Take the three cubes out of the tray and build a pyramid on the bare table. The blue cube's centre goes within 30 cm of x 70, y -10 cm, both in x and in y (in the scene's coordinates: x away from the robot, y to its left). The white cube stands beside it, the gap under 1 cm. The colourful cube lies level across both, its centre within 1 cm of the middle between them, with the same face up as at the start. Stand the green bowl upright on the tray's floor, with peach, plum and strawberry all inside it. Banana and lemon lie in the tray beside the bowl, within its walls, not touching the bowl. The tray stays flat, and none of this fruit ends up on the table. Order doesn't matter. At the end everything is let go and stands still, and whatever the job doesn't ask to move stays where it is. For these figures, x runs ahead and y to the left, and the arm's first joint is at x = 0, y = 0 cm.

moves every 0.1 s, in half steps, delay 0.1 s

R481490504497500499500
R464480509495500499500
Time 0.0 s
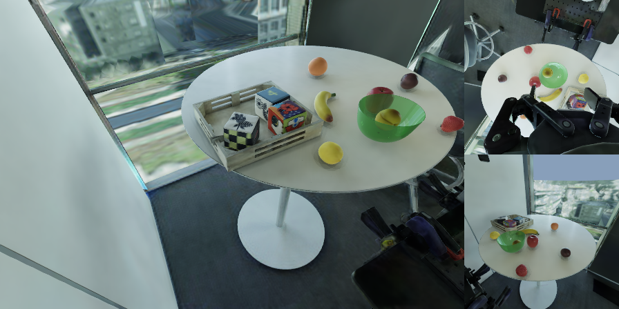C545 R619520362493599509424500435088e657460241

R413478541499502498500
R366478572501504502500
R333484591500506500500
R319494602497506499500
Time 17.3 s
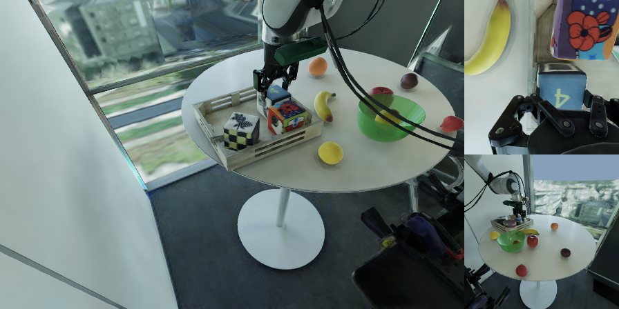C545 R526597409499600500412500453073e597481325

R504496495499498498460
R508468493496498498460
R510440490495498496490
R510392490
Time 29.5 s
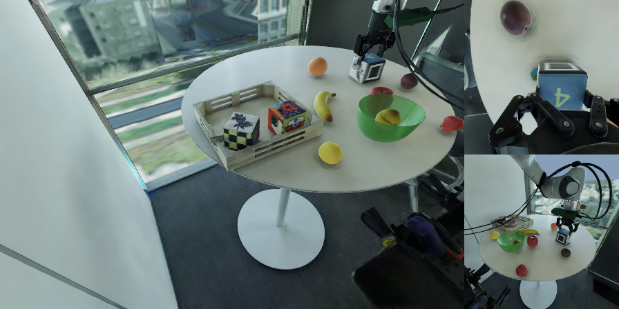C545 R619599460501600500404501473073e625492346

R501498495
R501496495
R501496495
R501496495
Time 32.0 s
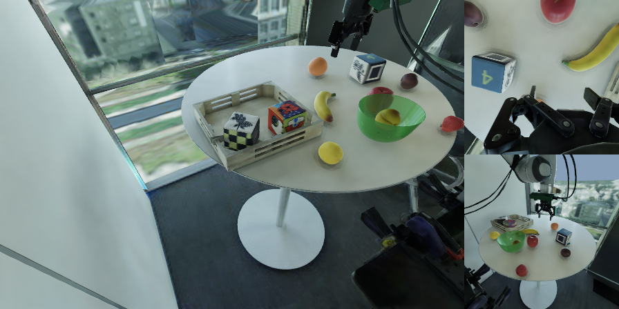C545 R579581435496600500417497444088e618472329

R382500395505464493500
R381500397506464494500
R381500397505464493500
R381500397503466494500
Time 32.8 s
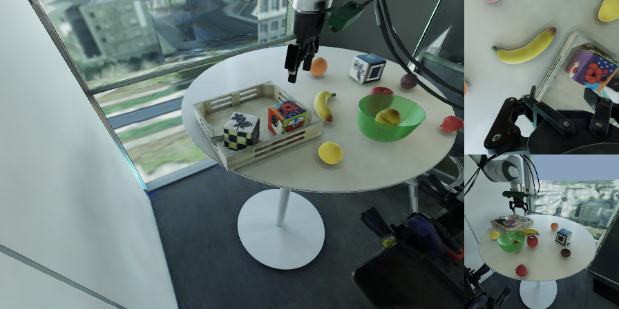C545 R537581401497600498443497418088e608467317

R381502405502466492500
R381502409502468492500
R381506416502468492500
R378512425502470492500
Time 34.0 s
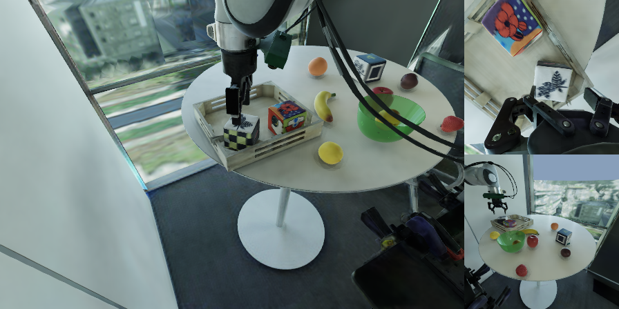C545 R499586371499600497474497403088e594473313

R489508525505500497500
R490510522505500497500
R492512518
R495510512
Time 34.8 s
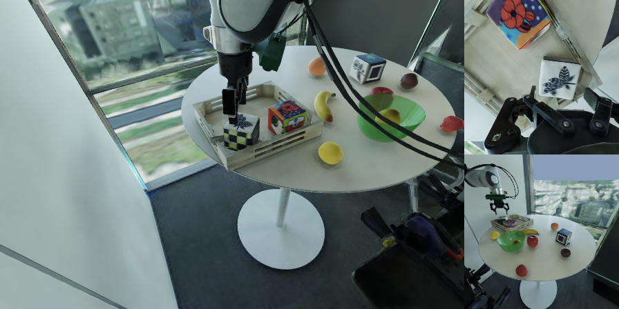C545 R497588374499600500475500403088e592476315

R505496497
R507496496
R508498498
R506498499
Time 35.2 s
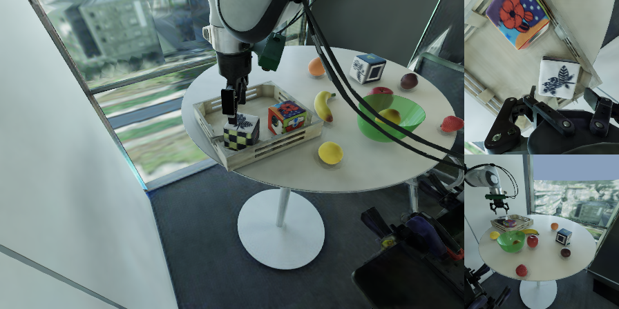C545 R497588374500600500474500403088e592476315

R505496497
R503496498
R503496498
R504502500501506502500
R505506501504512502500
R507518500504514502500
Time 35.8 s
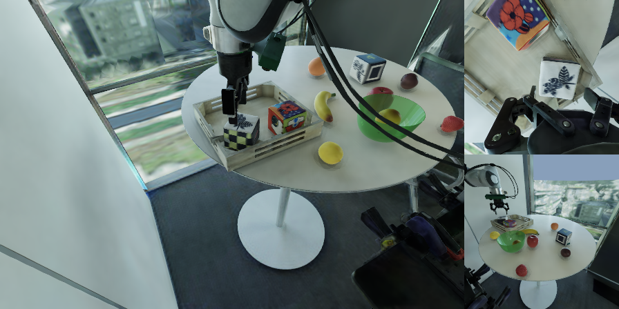C545 R498588374500600500472500404088e592476315

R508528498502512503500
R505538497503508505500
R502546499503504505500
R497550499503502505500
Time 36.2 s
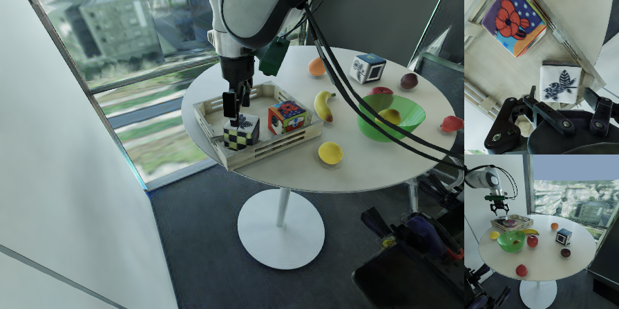C545 R500591374501600500467500405088e592476315

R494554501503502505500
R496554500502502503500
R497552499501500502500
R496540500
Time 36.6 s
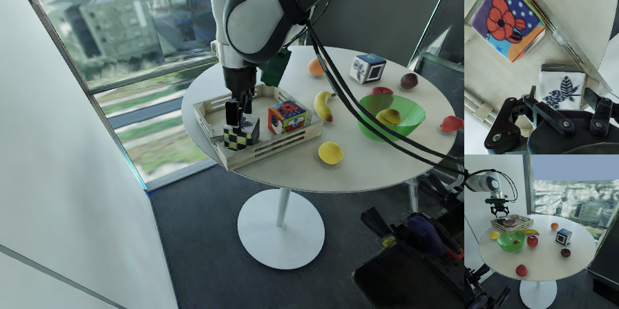C545 R501597373502600499467500406088e591477316

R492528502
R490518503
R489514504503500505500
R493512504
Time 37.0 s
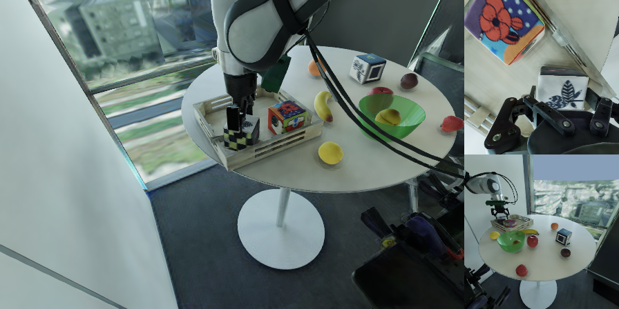C545 R500599373501600499467500406088e590478316

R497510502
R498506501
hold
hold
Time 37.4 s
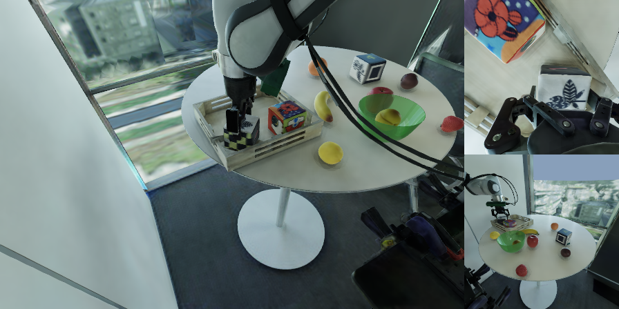C545 R500600373500600500467500406088e590479317

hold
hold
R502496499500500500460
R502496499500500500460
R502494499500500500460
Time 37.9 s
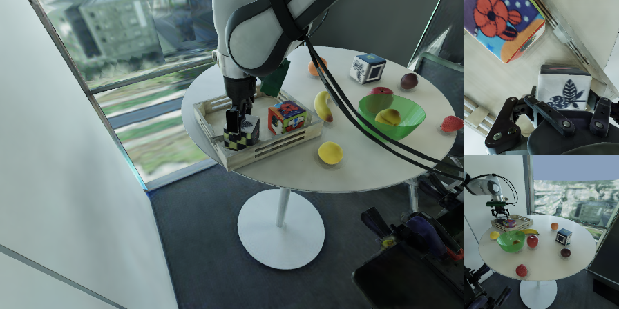C545 R500600373500600500467500406072e590479317

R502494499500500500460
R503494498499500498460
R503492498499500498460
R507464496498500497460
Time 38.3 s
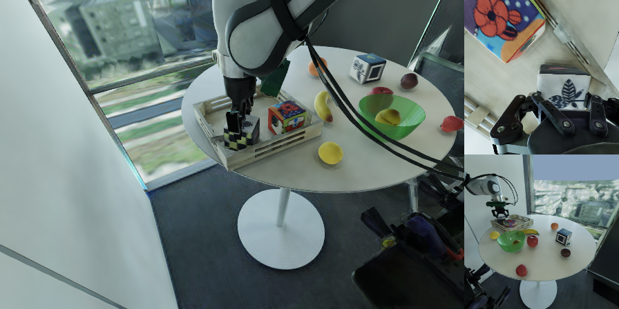C545 R500600373500600500467500406069e590478316

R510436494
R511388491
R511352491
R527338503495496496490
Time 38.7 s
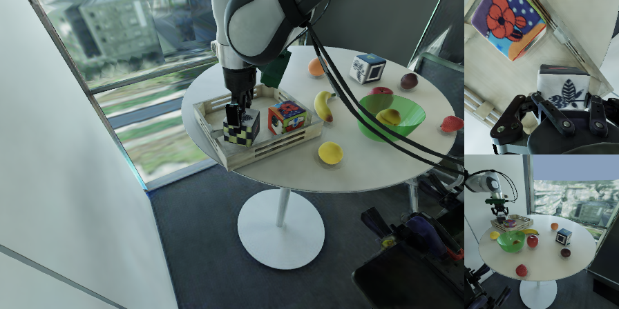C545 R500590374500600502467502406069e593475314

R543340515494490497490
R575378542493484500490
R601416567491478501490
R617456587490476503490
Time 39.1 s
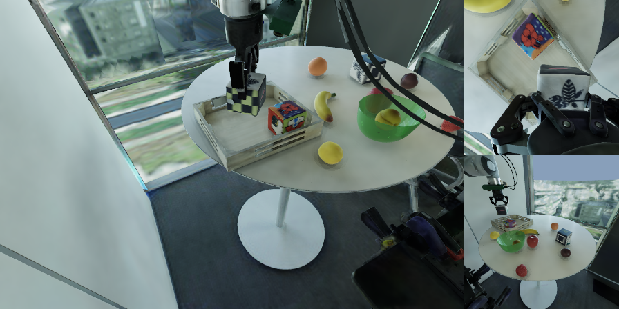C545 R507569381502600504471504405069e600468311

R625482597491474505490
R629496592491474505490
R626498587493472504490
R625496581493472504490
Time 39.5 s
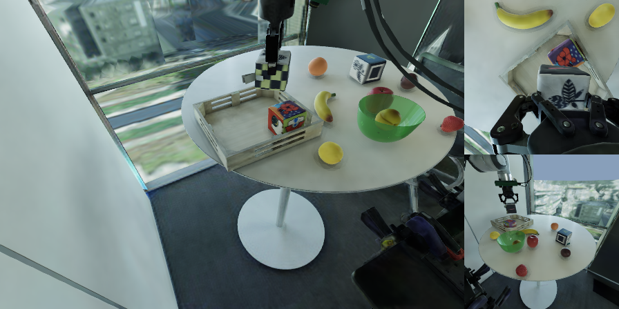C545 R527567399502600503480503402069e607466314

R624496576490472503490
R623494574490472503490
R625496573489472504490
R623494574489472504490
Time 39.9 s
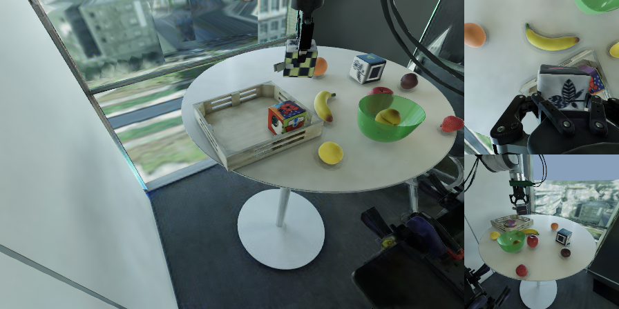C545 R548567413503600503491503400069e612466317

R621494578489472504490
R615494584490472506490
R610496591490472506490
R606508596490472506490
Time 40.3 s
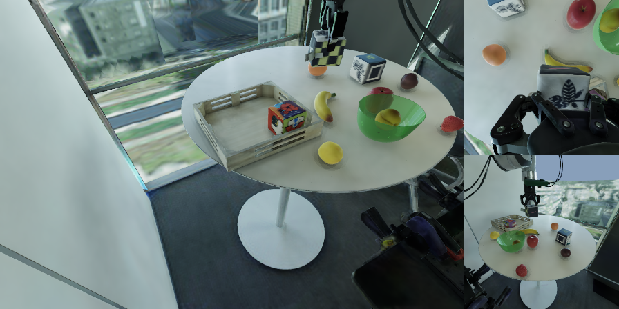C545 R569566426504600502501502400069e617467321

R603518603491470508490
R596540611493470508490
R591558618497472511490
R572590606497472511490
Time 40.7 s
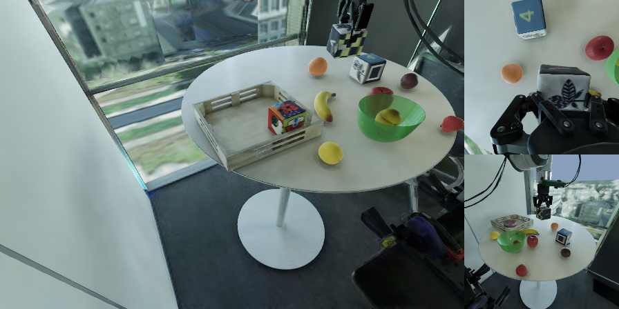C545 R588569441504600502513502401069e621472329

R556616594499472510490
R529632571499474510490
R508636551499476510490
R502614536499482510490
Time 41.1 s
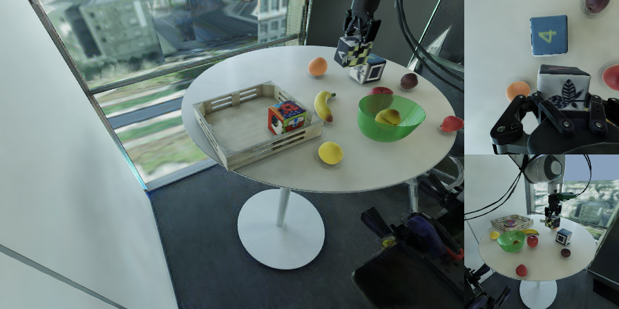C545 R597586450503600502523501403069e623481338

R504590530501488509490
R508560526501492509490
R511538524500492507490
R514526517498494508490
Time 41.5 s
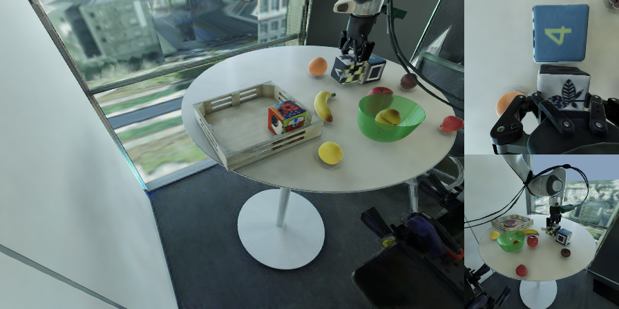C545 R599598452503600501525501403069e624487343

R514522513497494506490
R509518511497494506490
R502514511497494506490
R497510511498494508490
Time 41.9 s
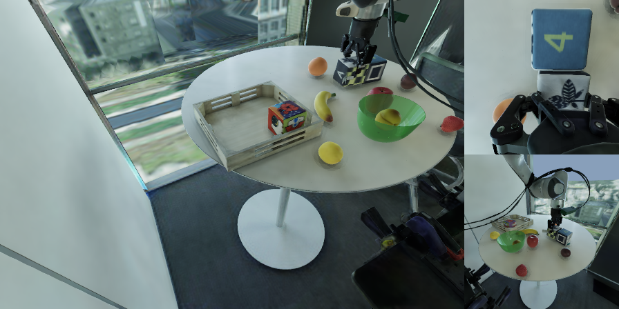C545 R602600452503600500526500403069e624488344

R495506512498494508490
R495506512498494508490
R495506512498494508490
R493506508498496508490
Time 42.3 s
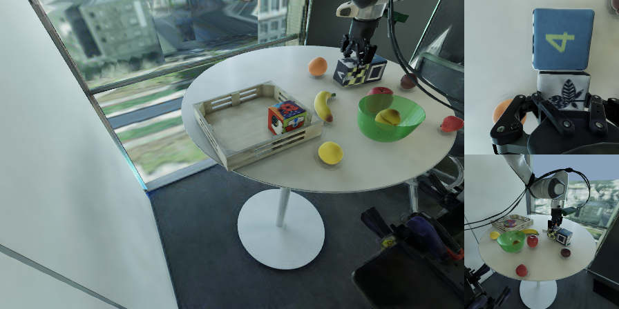C545 R602600453502600501527500404069e625489344

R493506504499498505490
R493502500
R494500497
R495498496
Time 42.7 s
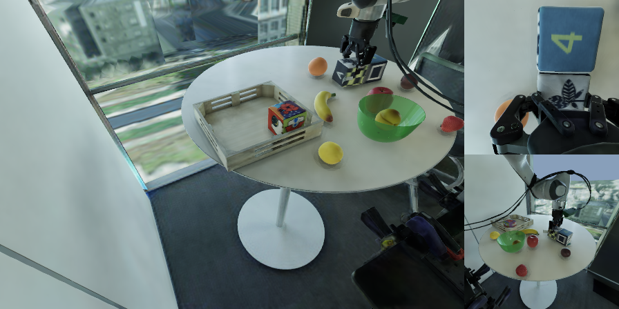C545 R601601454500600501528501404069e625490345

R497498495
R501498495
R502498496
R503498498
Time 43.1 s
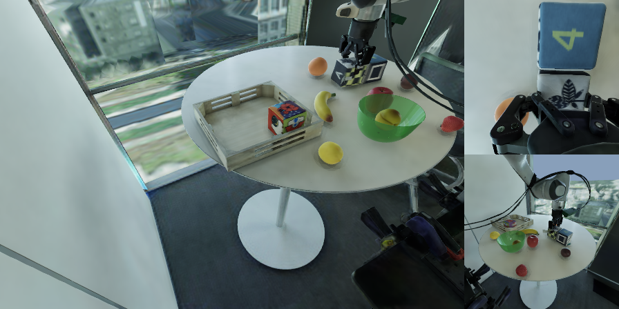C545 R601601453500600500528500404069e625490345

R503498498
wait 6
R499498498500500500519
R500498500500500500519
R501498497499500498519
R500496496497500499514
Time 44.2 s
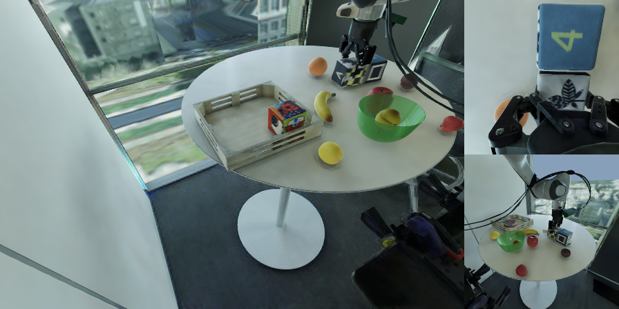C545 R601601453500600500528500404086e625490345

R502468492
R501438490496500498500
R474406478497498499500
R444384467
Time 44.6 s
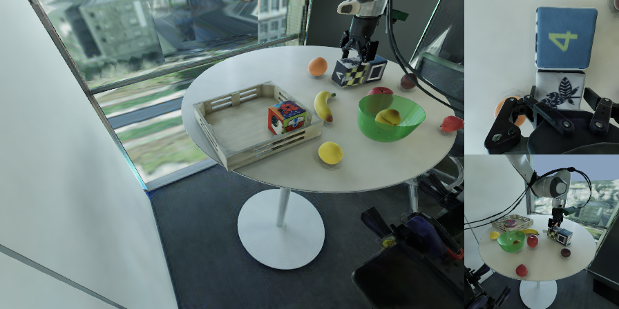C545 R600593452500600498529498404088e624487343

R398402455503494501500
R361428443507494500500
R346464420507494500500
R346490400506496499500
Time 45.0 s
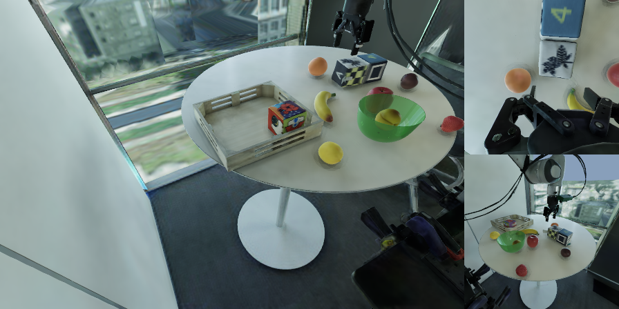C545 R579581445498600499534500406088e620480337

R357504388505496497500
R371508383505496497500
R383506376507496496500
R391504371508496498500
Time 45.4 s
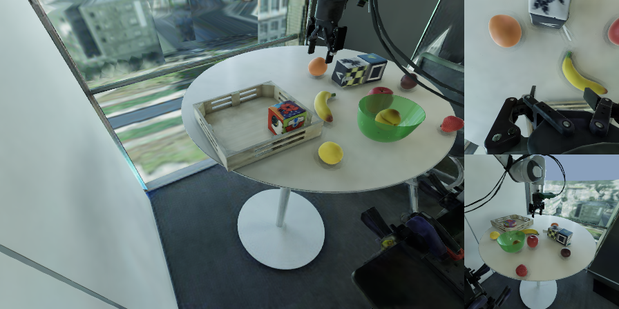C545 R559581429497600498537499407088e614476331

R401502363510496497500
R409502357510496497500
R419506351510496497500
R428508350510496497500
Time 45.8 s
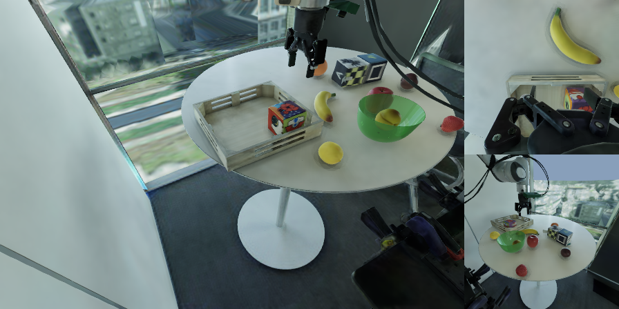C545 R541581408498600497541498409088e610470322

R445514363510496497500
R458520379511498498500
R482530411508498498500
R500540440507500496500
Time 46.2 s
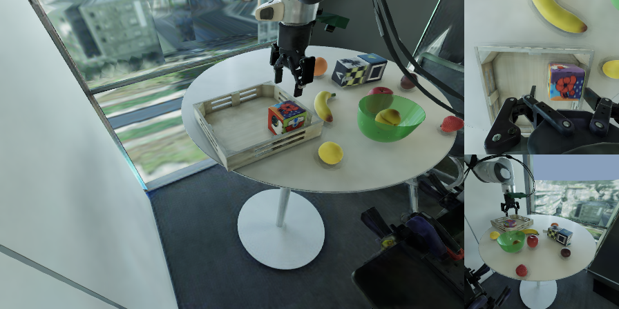C545 R530584388498600497544498410088e608466315

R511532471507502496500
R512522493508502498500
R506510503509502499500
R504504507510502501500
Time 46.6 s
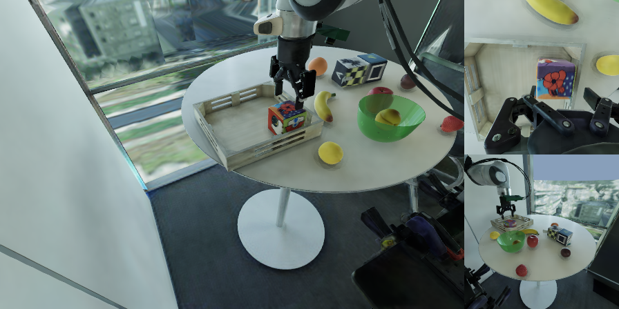C545 R531587383500600495544496411088e608465314

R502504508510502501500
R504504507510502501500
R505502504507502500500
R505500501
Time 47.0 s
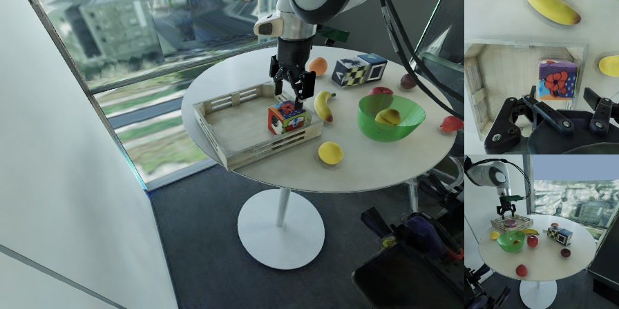C545 R531588384500600498544499410088e608465313

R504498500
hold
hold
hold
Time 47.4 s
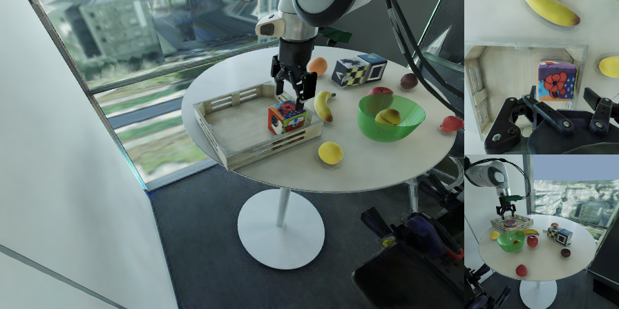C545 R532587384499600500544500410088e609464313

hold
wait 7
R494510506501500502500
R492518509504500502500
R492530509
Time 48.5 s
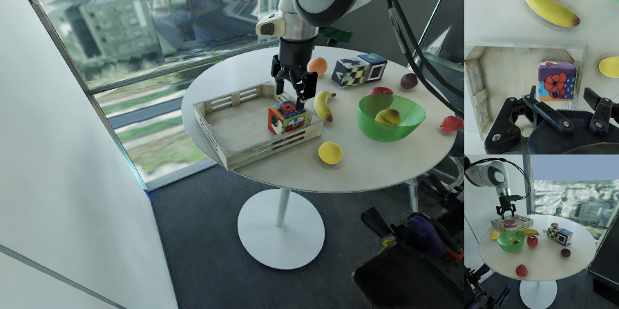C545 R532587384499600500544501410088e609464313

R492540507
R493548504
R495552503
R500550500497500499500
